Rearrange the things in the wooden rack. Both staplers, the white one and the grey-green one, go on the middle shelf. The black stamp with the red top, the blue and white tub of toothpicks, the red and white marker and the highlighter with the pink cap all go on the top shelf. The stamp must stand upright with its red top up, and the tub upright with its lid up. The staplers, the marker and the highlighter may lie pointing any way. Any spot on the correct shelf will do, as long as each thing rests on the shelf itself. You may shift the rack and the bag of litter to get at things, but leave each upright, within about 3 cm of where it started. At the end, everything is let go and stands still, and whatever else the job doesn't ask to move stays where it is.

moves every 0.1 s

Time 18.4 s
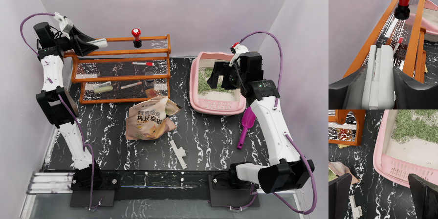C560 R556671382473558577596523516087 L422664431593501536536500407037

L499498499
L500499499
hold
L502499499
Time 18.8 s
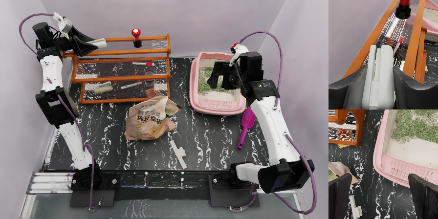C560 R556671382473558577596523516087 L421664431593501537537500407037

L503499499
L503499499
L499496501498500499490
L496494502496500499490
L497486500498500499490
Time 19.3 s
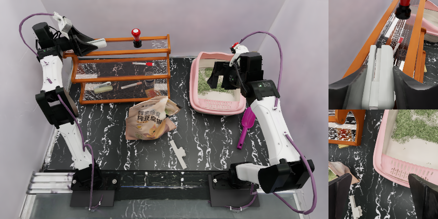C560 R556671382473558577596523516087 L421663431593501537537498407037

L499477498501500501490
L499482499
L500491501
L500497502
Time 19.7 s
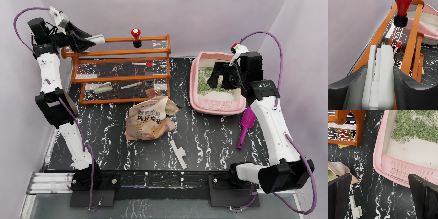C560 R556671382473558577596523516087 L421657430593501538538499407037

L499502504
L499505505
L498507506
L498510507
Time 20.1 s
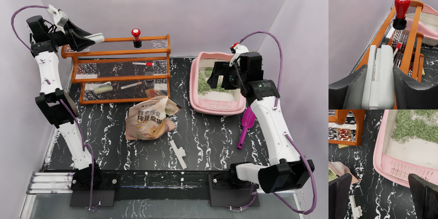C560 R556671382473558577596523516087 L421655430593501538538501407037

L499512506
L499508503
hold
L501495499
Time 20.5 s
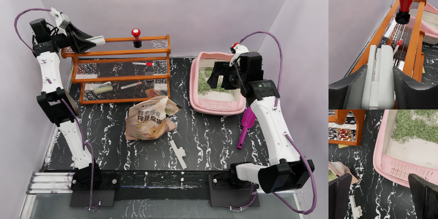C560 R556671382473558577596523516087 L420660431593501537537497407037

L501493498
L501495499
hold
hold
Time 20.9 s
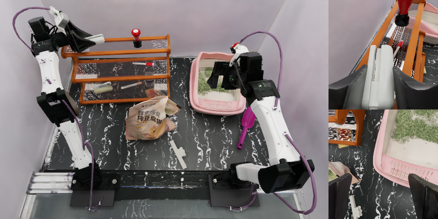C560 R556671382473558577596523516087 L420658431593501537537500407037

hold
L500502500
hold
hold
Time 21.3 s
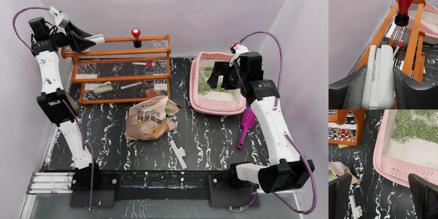C560 R556671382473558577596523516087 L421658431593501537537500407037

hold
hold
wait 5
L502486491506498502490
L504472482511496503490
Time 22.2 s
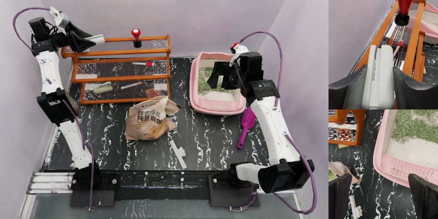C560 R556671382473558577596523516087 L421659431593501537537500407037

L506467460513494504490
L509456440516493505490
L508458426518491505490
L505467424518490506490
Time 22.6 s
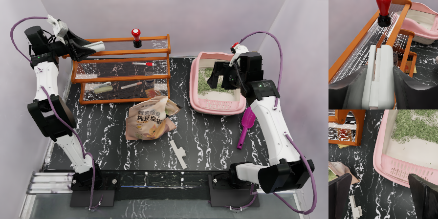C560 R556671382473558577596523516087 L424654413591500541541504409037

L500499441512487503490
L496525461504484500490
L494548487501479497490
L493559504500475495490
